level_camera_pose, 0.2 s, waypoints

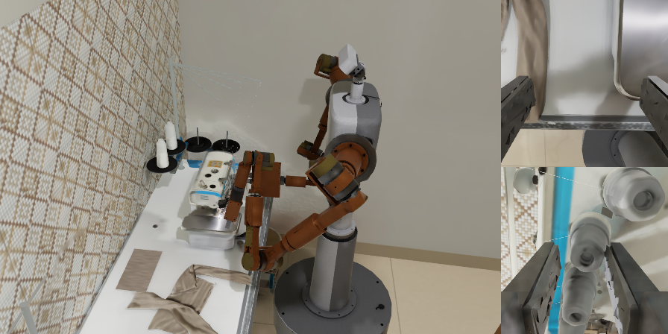R -29 1136 1583, -99 1 13, 3 99 14, 20. L -76 1141 1329, -24 97 3, 13 0 99, 50. Camera 1330, 0 56 83, 100 0 0
R493784646401501513503599514020 L481785582476597503513500599050

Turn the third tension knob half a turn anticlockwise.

R493784646401501513503599514012 L481785583476597503512500599050
